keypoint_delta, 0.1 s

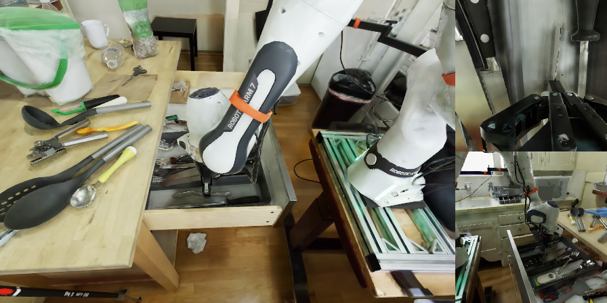R -36 587 331, 1 98 -18, 6 -18 -98, 2. Camera 419, 4 75 66, 100 -5 0

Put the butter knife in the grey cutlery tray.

R499500500492502511493497486
